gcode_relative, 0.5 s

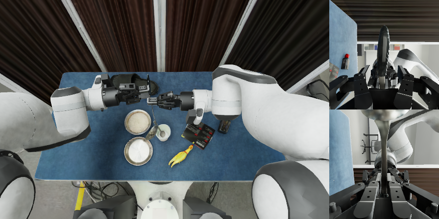R 474 6 268, -4 100 1, 0 -1 100, 10. L 511 35 272, 18 -98 -1, 0 -1 100, 50. Camera 194 -50 893, 37 1 -93, 3 -100 0

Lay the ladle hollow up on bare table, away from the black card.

T1 G91 G1 X0.0 Y0.0 Z0.0 A0.0 B0.0 C0.0 S0.2
T2 G91 G1 X0.1 Y-1.1 Z0.1 A-0.2 B0.1 C0.0 S49.9
